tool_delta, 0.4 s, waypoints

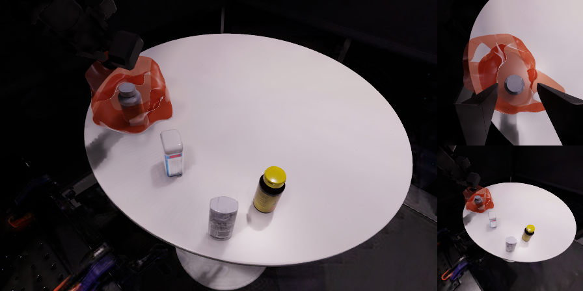R -208 296 489, 18 83 53, 94 2 -35, 54. Camera 478, 4 75 66, 100 -6 0

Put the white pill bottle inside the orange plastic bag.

done
